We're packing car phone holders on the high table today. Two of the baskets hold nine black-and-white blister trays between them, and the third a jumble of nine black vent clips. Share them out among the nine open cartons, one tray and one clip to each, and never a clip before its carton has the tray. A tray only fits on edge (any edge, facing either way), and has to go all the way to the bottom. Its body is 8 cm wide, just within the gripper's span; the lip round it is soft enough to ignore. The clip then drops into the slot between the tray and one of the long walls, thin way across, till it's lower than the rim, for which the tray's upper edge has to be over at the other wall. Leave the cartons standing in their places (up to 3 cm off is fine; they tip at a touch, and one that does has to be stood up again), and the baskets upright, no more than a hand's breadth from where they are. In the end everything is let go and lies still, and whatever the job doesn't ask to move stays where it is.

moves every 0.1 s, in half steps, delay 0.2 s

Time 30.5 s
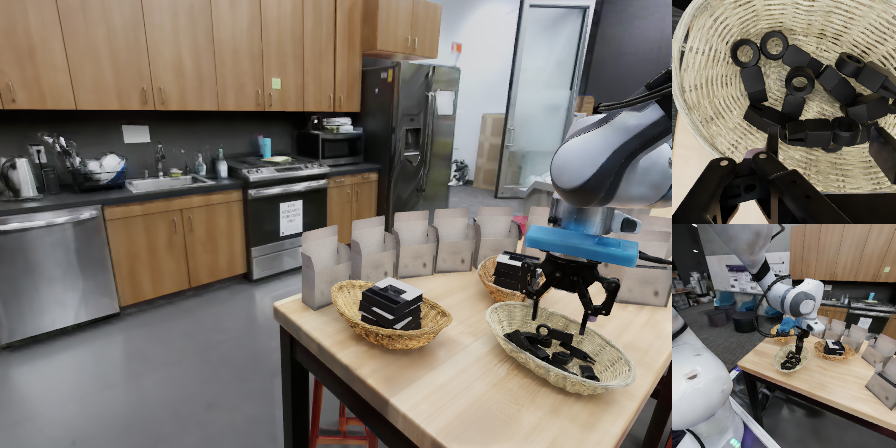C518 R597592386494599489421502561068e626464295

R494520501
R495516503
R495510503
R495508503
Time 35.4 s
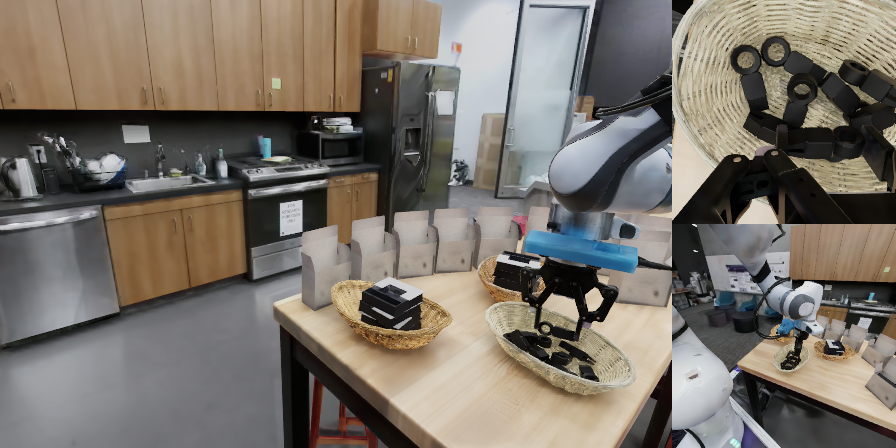C518 R596591385493599488420502560056e626464294

R604420571515484494490
R628426586519480492490
R641432595518478491490
R649438600519474490490
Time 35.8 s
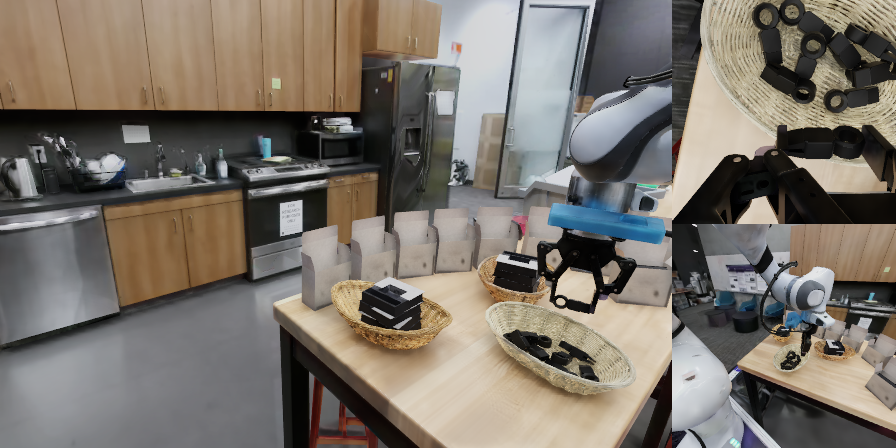C518 R608580393493600494416497555056e629464290

R650444603518474488490
R651448608518474486490
R653454613519474485490
R655464619520472482490
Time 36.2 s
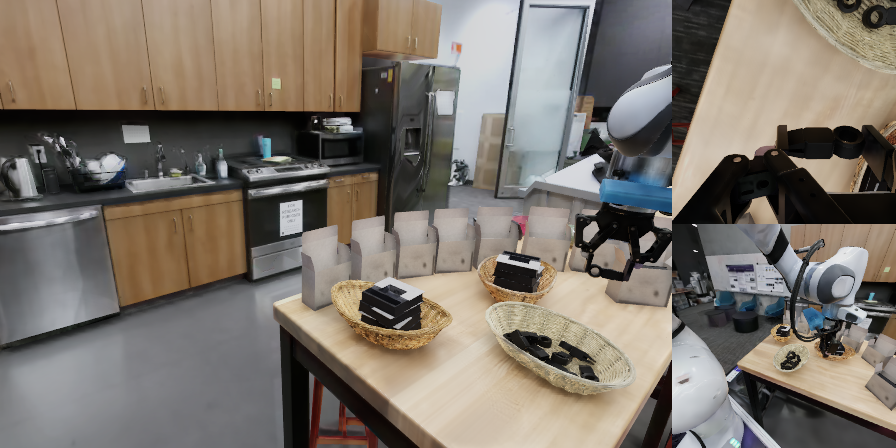C518 R629571405494600504410493544056e631464290

R656474623519472481490
R655492624519474481490
R653504625519474481490
R637522620517478484490
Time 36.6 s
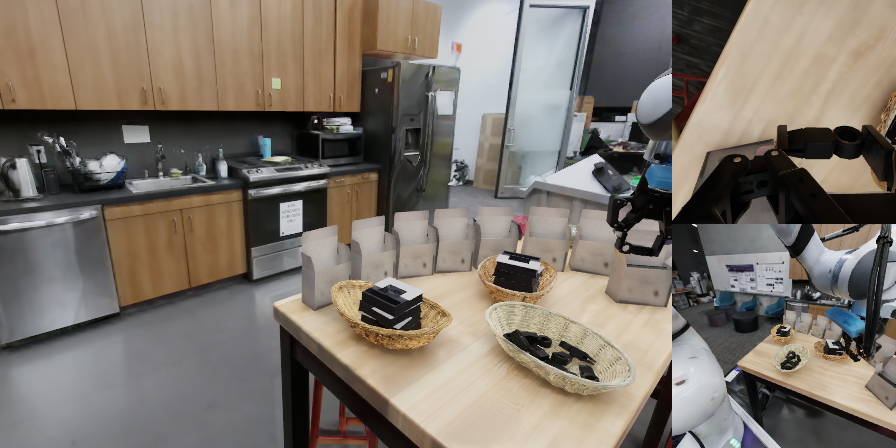C518 R651566417498599513405494531056e632464297

R624536613514480484490
R600546603512484484490
R580552594509488486490
R555552582507492487490
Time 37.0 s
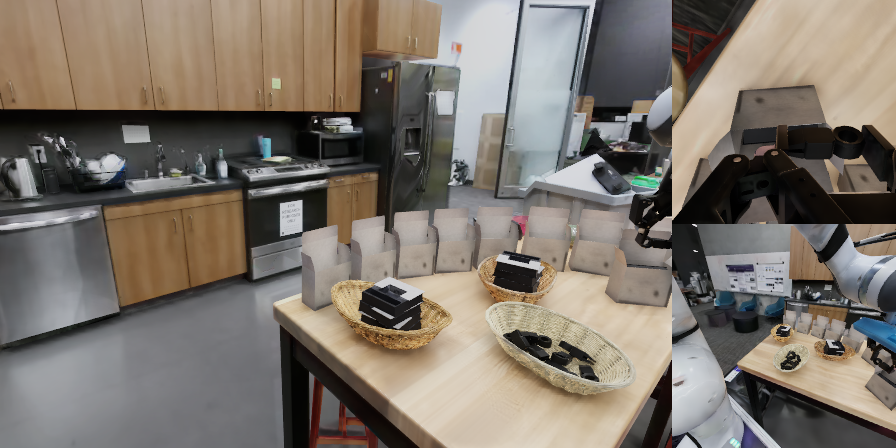C518 R670570430500598522402496520056e630466311

R539550570503494489490
R528544560504496491490
R522538554503498494490
R520528546503498494490
